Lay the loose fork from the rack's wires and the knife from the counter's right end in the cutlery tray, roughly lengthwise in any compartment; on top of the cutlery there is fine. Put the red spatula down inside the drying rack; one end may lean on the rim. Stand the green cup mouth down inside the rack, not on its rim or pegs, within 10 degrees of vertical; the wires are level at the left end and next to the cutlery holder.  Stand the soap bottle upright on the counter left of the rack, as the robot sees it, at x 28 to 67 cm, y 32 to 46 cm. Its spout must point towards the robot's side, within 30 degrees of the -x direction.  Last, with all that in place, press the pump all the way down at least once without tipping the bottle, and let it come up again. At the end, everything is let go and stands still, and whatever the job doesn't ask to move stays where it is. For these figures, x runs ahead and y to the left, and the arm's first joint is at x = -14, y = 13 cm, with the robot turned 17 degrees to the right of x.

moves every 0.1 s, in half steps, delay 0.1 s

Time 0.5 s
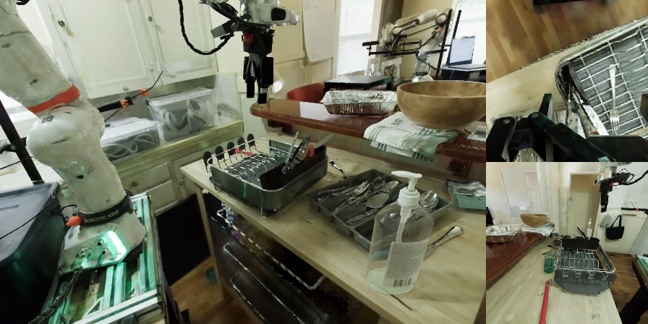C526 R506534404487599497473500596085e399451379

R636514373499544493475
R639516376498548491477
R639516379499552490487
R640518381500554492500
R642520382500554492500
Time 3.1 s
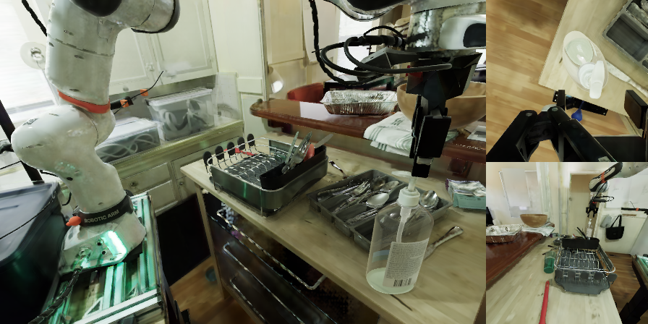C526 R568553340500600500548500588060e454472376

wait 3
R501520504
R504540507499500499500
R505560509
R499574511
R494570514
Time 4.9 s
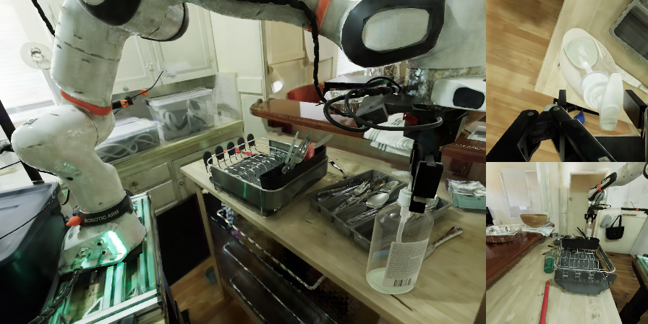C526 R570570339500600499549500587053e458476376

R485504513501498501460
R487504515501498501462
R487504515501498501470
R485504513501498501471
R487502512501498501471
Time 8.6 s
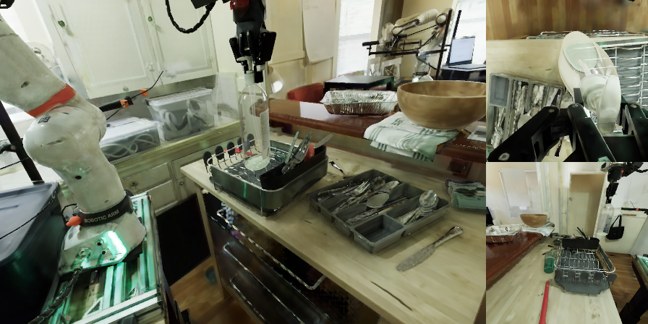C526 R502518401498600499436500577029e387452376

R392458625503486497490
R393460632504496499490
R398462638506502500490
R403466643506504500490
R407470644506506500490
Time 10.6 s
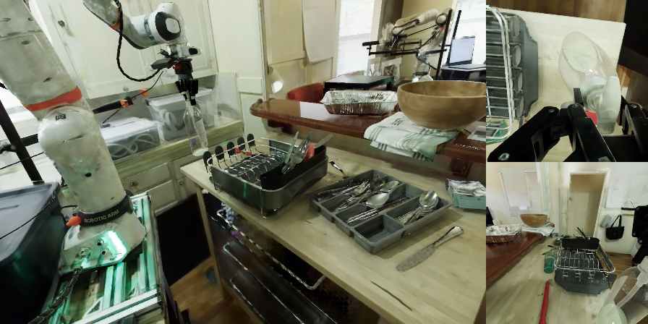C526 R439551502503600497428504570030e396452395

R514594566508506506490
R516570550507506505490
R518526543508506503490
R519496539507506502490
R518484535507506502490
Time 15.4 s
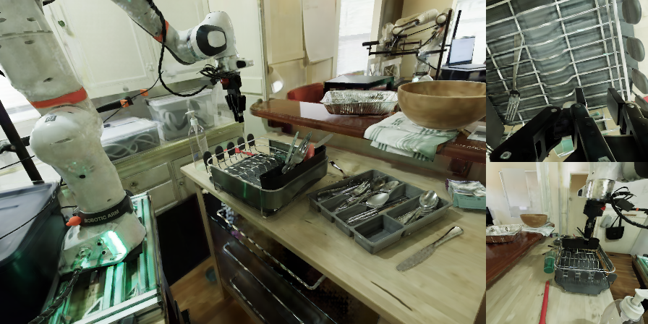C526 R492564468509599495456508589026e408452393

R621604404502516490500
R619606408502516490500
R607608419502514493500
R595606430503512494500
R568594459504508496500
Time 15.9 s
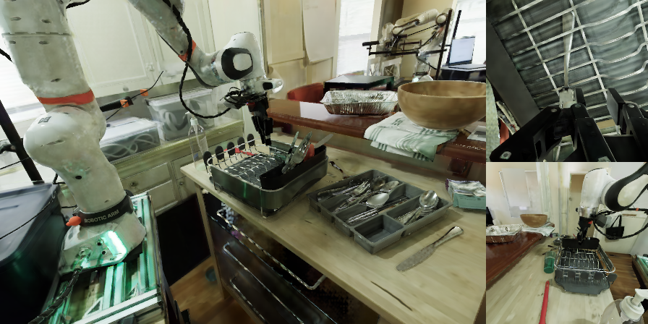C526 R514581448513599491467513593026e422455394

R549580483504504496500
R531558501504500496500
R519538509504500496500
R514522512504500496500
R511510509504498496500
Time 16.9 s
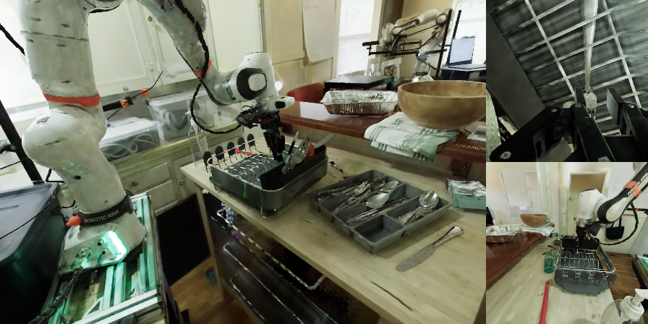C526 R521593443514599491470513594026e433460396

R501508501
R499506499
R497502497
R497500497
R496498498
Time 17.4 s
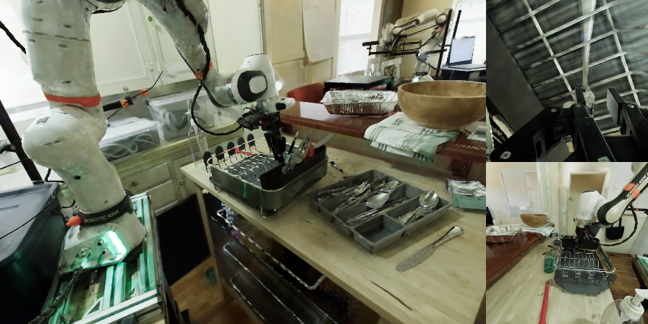C526 R522594444515599492469512594026e434460396

R496498498
R496498498
R496498498
R496496498
R497496500
R497496500
R497496500
R497496500
R499496499
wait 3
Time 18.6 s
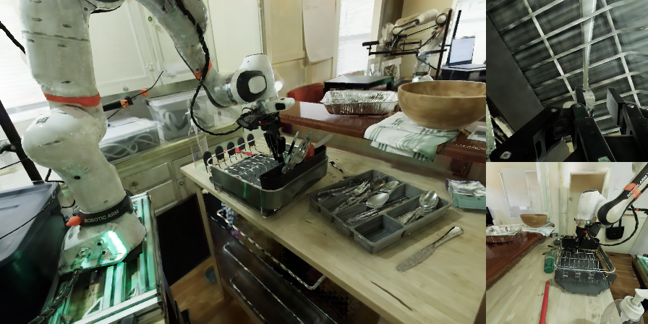C526 R522594444515599493469512594026e434460396

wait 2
R510520502501498499500
R520538504501496499500
R522562504
R524582503
R521584500
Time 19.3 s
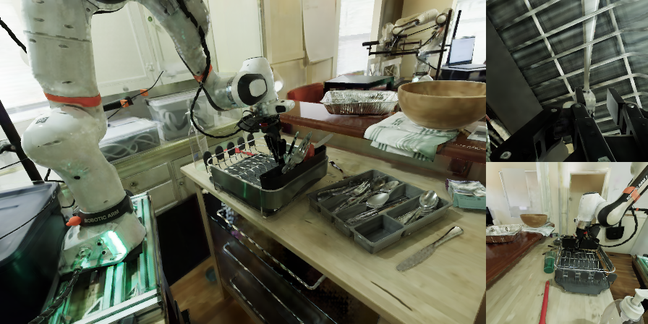C526 R522597444516598493468512594026e436461396

R519580497500502503500
R518554502
R521532505
R522516510
R522510510
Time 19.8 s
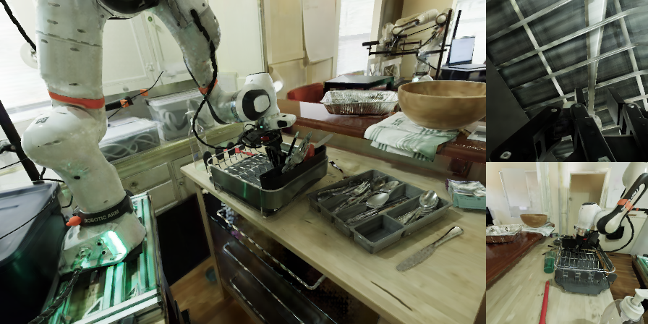C526 R522607442514599494468511594026e442465397

R521516508
R520524507
R518528505
R515528505
R515526505
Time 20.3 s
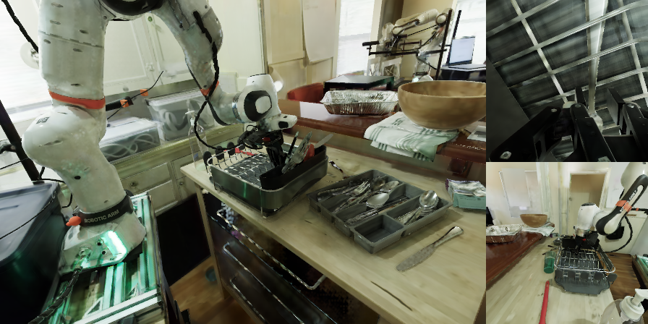C526 R523609443515599493468511594026e443466397

R515524505
R515520505
R514516506
R513514505
R513514505
R513514505
R513514505
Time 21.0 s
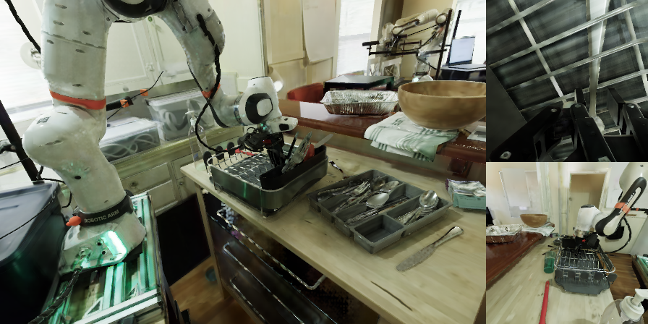C526 R524610443515599493468511594026e445467398

R510514505
R508514503
R506514503
R503514503
R503514503
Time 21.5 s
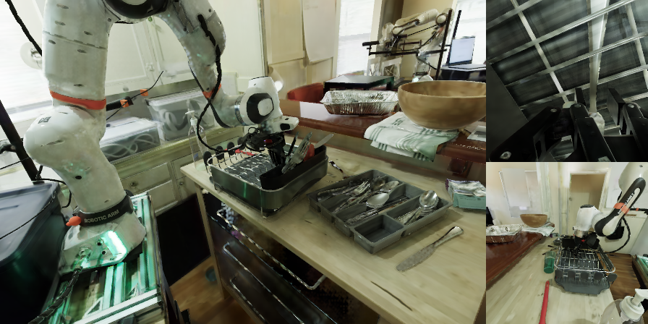C526 R525610443516599493468512594026e445467399

R503514503
R503514503501502501474
R503514503501502501474
R501514501500502503476
R497514500500500503486
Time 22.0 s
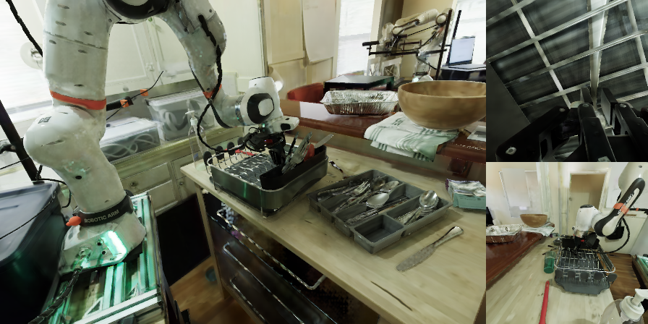C526 R525611443516599493469511594011e445467399

R494506500500500503491
R494506500500500503491
R494506500500500503491
R494506500
R494506500
R494506500
R494506500
R494506500
R494506500
R494506500
R494506500
R494506500
R494506500
R494506500
R494506500
R500498506500486500491
R506490513502472496491
R513482526505454493491
R518474538509440489491
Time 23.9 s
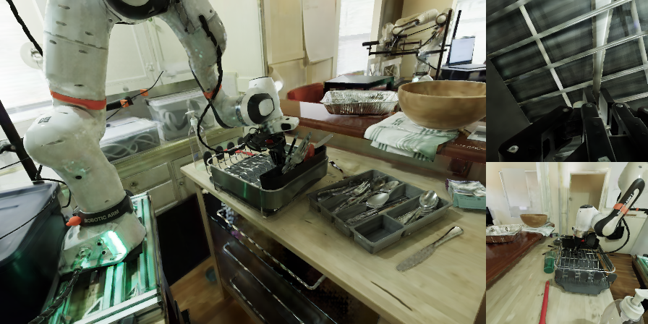C526 R526611443516598493463513592009e445468399

R519468550515438484491
R517462557518438481491
R516452559519442480491
R511444557519448480491
R509438546519458480491
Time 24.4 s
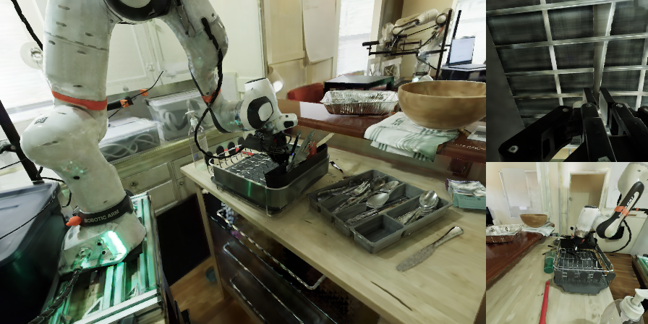C526 R529609451525597508436510576009e447468397

R504438529518468481491
R502438514518480481491
R501436507518486478491
R500426506514490482491
R499416501511494485491
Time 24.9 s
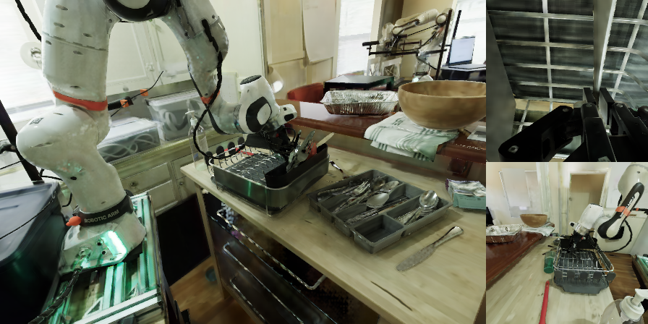C526 R533602459534591525427508568009e447468394

R496390496502498490491
R493368490496502496491
R493338474484512506491
R491318457472520514491
R504308437466528522491
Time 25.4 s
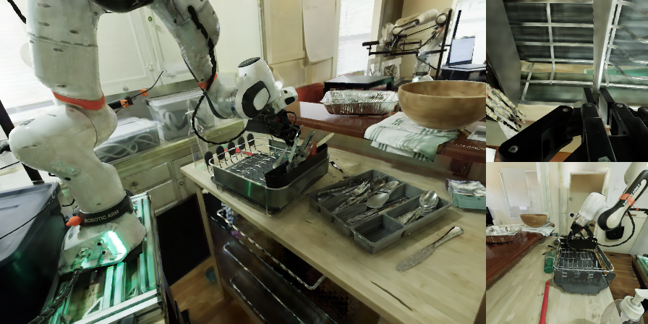C526 R536584462536589528431506572009e441463389

R516308423463532528491
R540330404464536532491
R559352395469540537491
R582390385475540538491
R601420379481538539491
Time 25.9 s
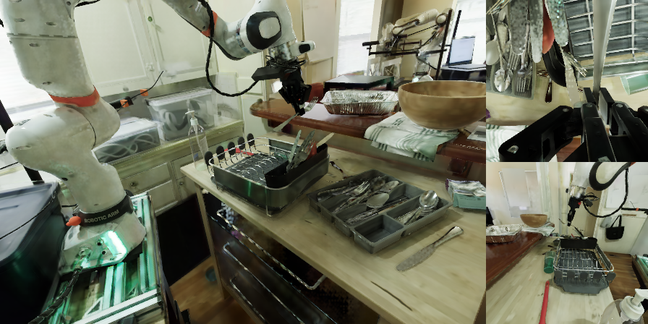C526 R544553447522597500448512584009e430458389

R616456378489530532491
R624482384492522526491
R624510390496512520491
R620524394498504513491
R611544402500498508491
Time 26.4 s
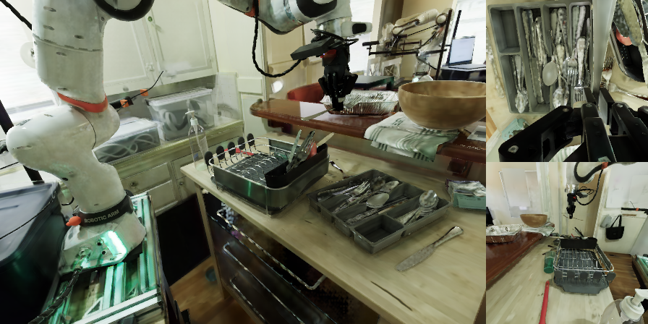C526 R566549422507599490463512592009e450469385

R602558404501494507491
R587582418501492507491
R577598427501492504491
R565616444501492501491
R559628458503492500491
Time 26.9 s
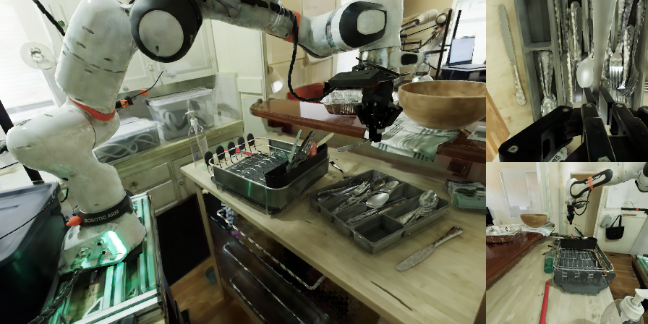C526 R584569403503599489465511593009e466486381

R545636472501492499491
R536638481501492499491
R526630490501492499491
R522620494501492499491
R519586497502492496491
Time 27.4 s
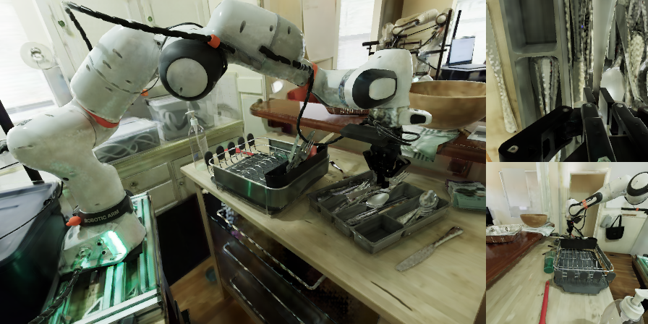C526 R589602397502599490464510593009e474503380

R517556498502494496491
R516512497502494496491
R516482497
R514472498
R511476498
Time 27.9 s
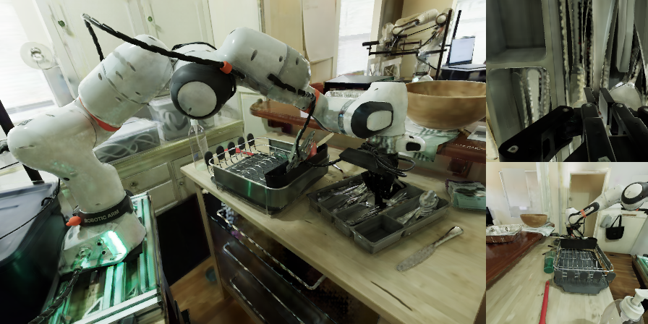C526 R590617397503599490463510592009e477511381

R509486498
R510490496
R510490496501496499514
R509488498501496499513
R506488497501496499513
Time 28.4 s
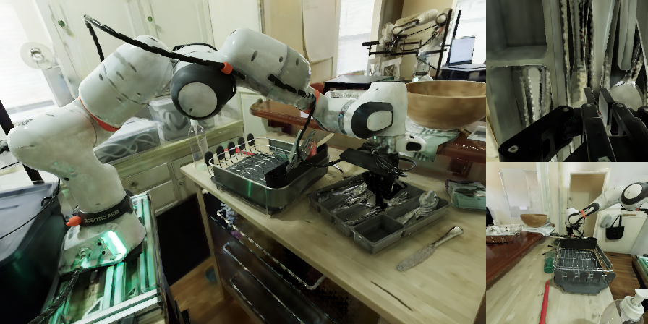C526 R591617397503599489463511592013e477512381

R507484499501496499505
R506480503
R506478503
R506480503
R503482503
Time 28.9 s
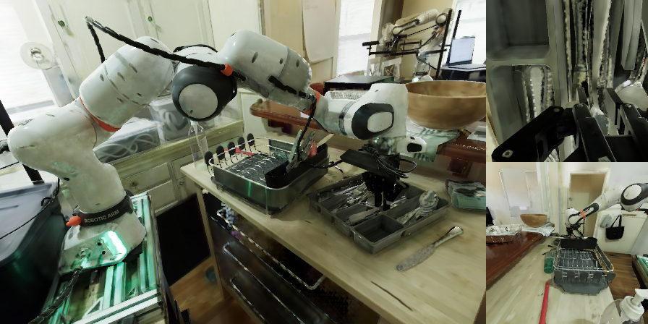C526 R591617397504599489463512592022e478512381

R500486500
R497490500
R494492500
R493494498
R493496498
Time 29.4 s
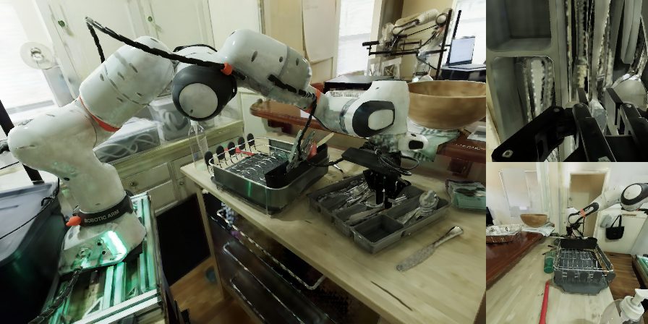C526 R592616397505599490462511592022e477512381

R492498497
R492500497
R490500495
R492500497
R492500497
R493500498
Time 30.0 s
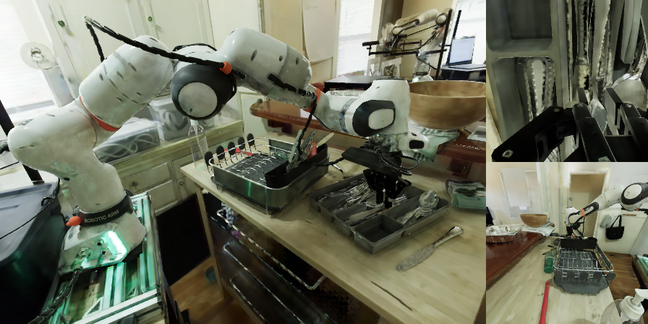C526 R592616397504599490462511592022e477512381

R494500500
hold
hold
hold
hold
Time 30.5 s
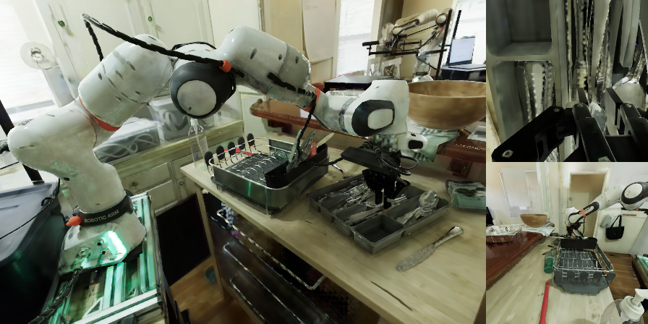C526 R591616397504599490462511592022e477510381

hold
R501474499
R503450497
R512432481504498496500
R517426465510496493500
R530436432522494485516
R543448407532492476516
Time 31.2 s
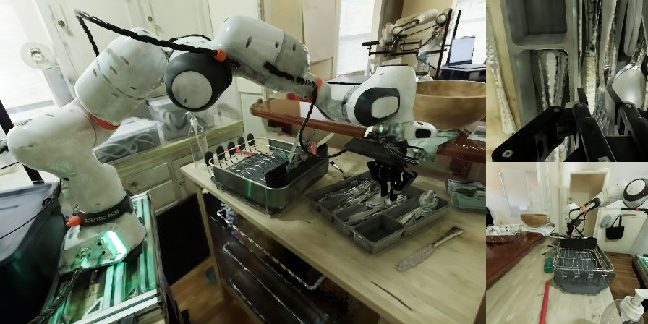C526 R594606394506600493461509592023e476507378

R556466387541492468514
R562480378546492464505
R559504395544494465500
R559524416540494467500
R553556449533496470500
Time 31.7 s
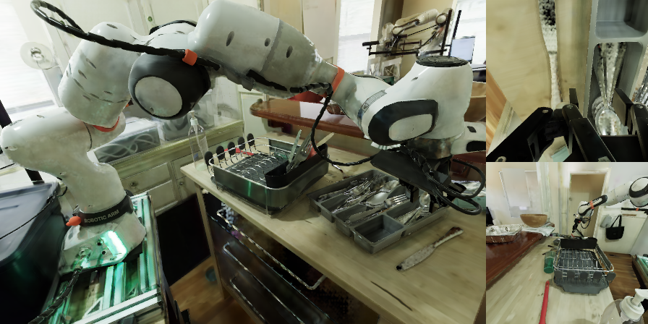C526 R602599371523596518458493590038e472505360

R550578471527498476500
R544578489518500481500
R541566498513502485500
R540544499508504488500
R537526496506504489500
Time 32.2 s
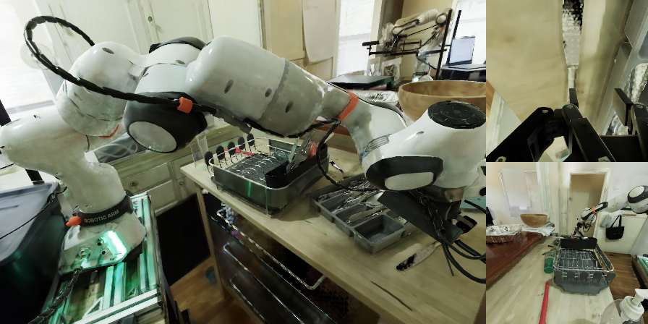C526 R604611366530590530455486588038e472513352

R536512492503504489500
R534506490502504490500
R532504490503504492500
R530504489503502492500
R529506490502502493500
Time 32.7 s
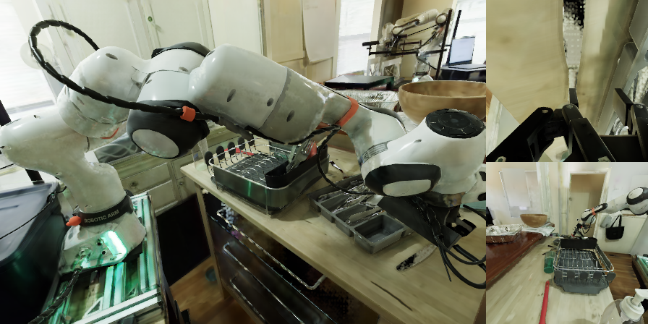C526 R605613367531590531455485588038e473516352

R529508490502502493500
R526508490502504493500
R523502490500504494500
R517496492
R512492495
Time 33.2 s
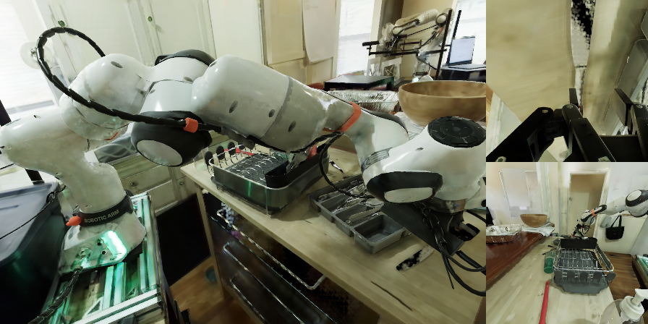C526 R607615366534589532455485588038e473519352

R507492499
R501494501
hold
R496502498
R494502497
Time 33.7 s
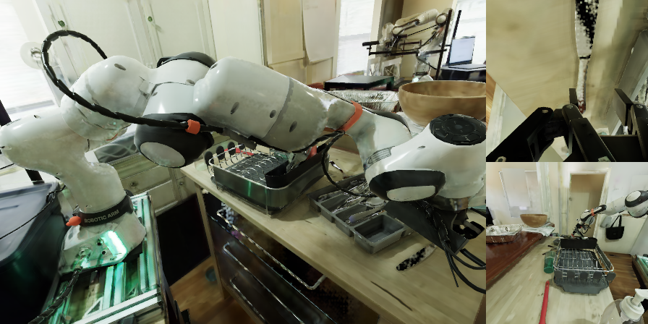C526 R609613366535588532455486588038e474520352

R494502497
R494502497
R494502497
R494502497
R494502497
R494502497
R496502498
R494500500
R496500501
R496500501
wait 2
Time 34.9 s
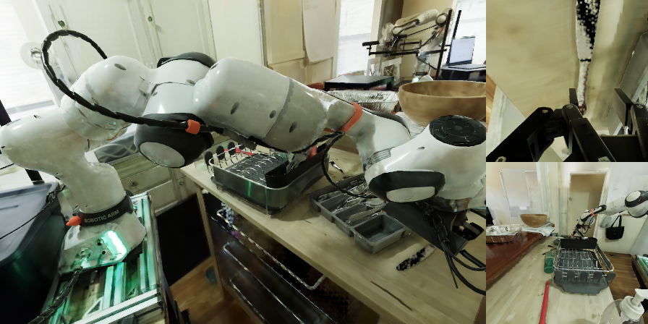C526 R609614365535588532455486588038e474520352

R499496499
R499496499
R497512497500496503500
R496526498500494503500
R496534498500494503500
R499540501501494501500
R501538501501494501500
R507532502
R511526501
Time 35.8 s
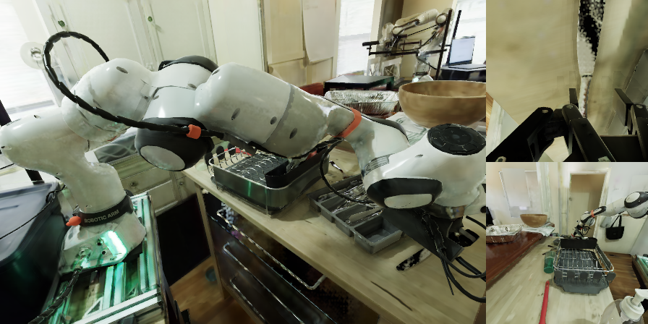C526 R607619365533589531455485588038e474521352

R514522501
R518518499
R520518498500496494500
R520516498500496494500
R518512499500496494500
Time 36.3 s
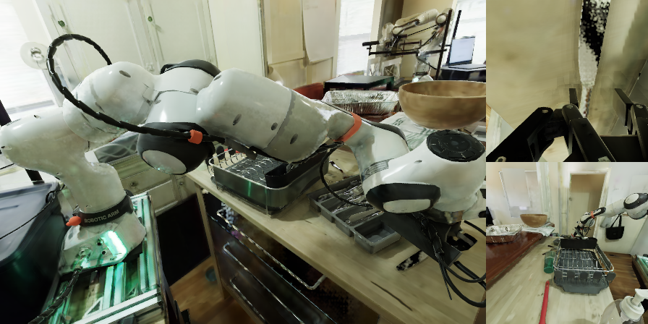C526 R607621365532589532455485588038e474523352

R520510498500496494462
R520508498500496494462
R520508498500496494464
R520508498502498496474
R516504497502500496484
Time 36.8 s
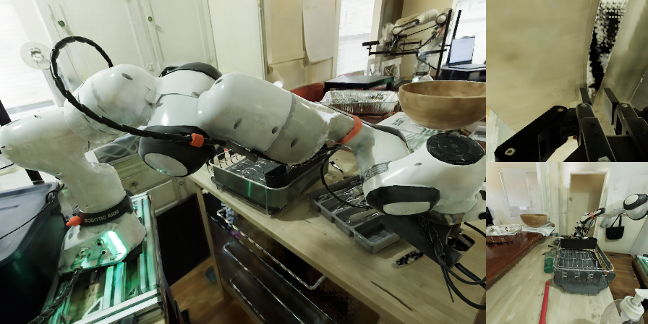C526 R607622365533589532454486588014e474524352

R510504499501500499489
R506504497501500499489
R503504497503500500489
hold
R499504499
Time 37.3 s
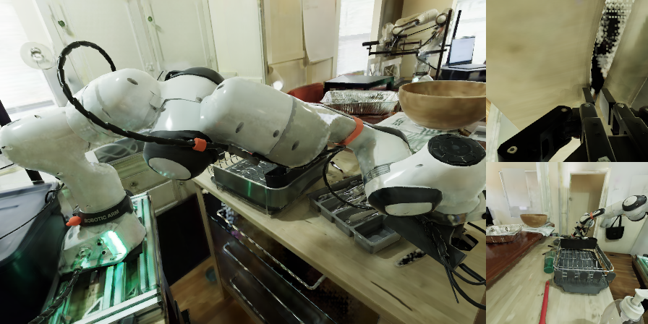C526 R609622365534588532453487588011e475526353

R497504500
R494504500
R494504500
R494504500
R494504500
R494504500
R494504500
R494504500
R494504500
R494504500
R494486500
R494468500
R494430500
R494392503
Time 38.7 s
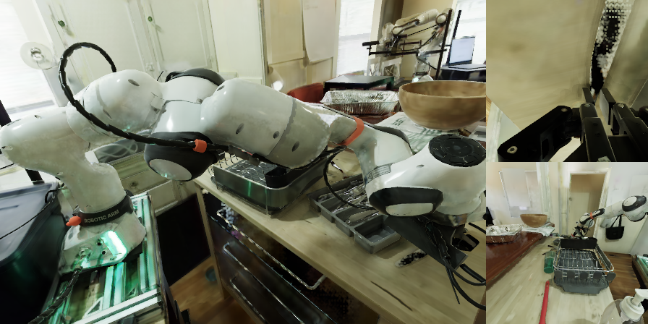C526 R610622365535588532453487588011e475526354

R487372515
R473368527
R445388564503504506490
R419412595502508509490
R401434623501510507490
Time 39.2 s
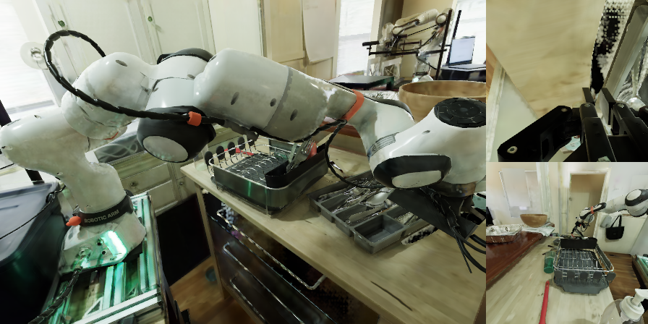C526 R611606370536587532452488587011e474517354

R387446635501512507490
R390460616500512506490
R395472593497512506490
R414502554497512506490
R431530525496512504490
